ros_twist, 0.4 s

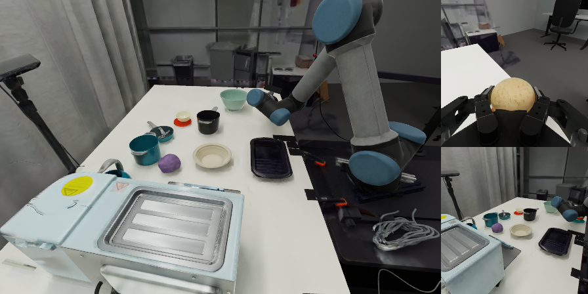R 271 -461 65, -59 -65 -47, -74 67 0, 63. Camera 575 564 564, 1 -80 -60, -100 -1 0

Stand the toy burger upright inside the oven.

twist: {linear: {x: 0.000, y: 0.000, z: 0.012}, angular: {x: 0.00, y: 0.00, z: 0.00}}
gripper: {position: 0.023}
